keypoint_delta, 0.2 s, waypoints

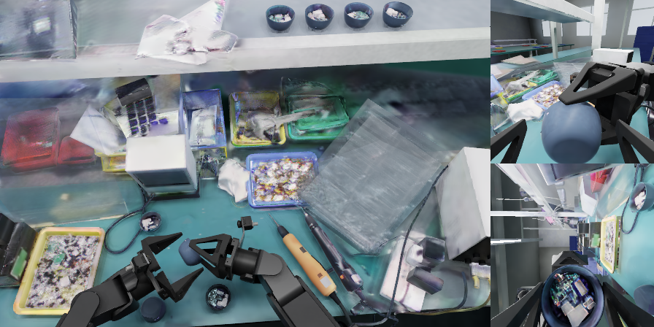R -107 763 266, -96 0 27, -1 100 -1, 61. L -125 758 255, 83 0 56, 56 1 -83, 91. Camera 940, 0 84 54, 100 0 0

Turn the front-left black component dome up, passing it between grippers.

R504500501499516500501488501 L504503500502499495497501503
